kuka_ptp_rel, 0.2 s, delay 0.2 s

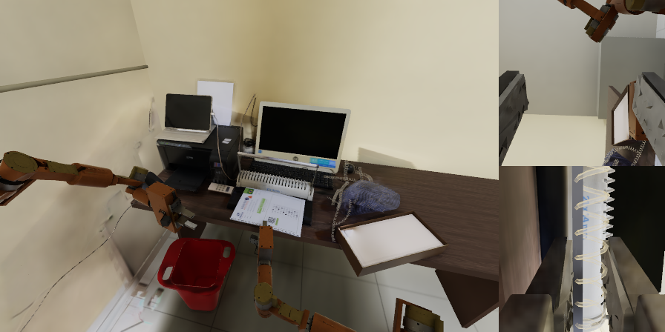R joints 144 -99 -142 -59 -60 66 6, 709 -52 32, 100 -4 0, 0 -1 100, 9. L joints -5 60 44 -51 144 99 -137, 596 178 183, -49 -87 4, -3 -3 -100, 39. Base. Camera 162 0 684, 82 1 -57, 2 -100 1

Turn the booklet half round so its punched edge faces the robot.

R: PTP_REL {A1 0.02, A2 -0.01, A3 0.00, A4 0.12, A5 -0.03, A6 -0.06, A7 0.09}
R: GRIP(20.0)
L: GRIP(39.4)
